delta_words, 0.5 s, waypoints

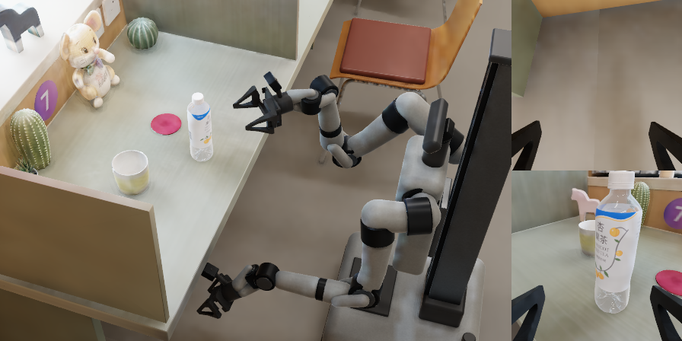R -34 1361 1468, -92 6 -38, -38 -1 93, 89. L -151 1928 1254, -75 65 10, 30 20 93, 89. Base. Camera 1492, 0 73 68, 100 0 0

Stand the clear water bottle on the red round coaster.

R right 0 close 1 L close 1 B517499500
